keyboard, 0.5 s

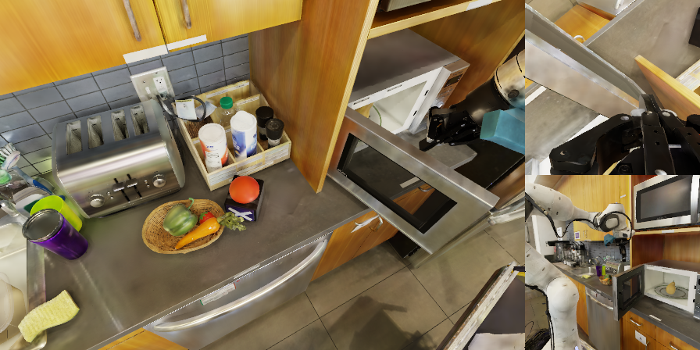R 334 427 393, -30 93 21, -93 -33 13, 0. Camera 769, 0 81 59, 100 0 0

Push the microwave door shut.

> a8 r1 s19 k1 e2 l1
